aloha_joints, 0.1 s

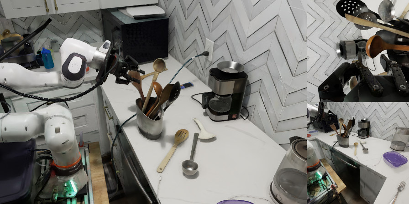R joints 4 -78 24 -171 -16 151 -45, 363 101 309, 86 -21 -46, -45 8 -89, 41. Camera 161 -874 835, 21 80 -55, 96 -26 -1
[0.068, -1.368, 0.427, -2.989, -0.281, 2.637, -0.794, 0.49]

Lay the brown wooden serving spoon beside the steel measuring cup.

[0.031, -1.325, 0.429, -2.997, -0.290, 2.700, -0.788, 0.50]
